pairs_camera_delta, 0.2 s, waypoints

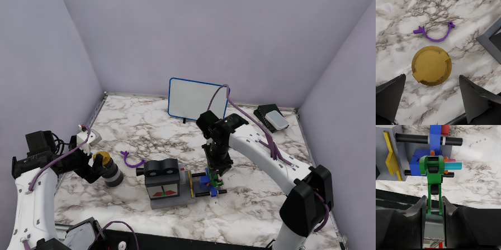R 102 172 707, -5 57 82, 97 -16 17, 24. L -325 134 700, 43 -8 90, 81 47 -35, 87. Camera 810, 3 -63 -78

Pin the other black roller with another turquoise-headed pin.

R: position x=+26 y=-28 z=-4 rotation rx=-0.2 ry=-2.0 rz=-1.7 grip=+12 | L: position x=+0 y=+0 z=+0 grip=-1
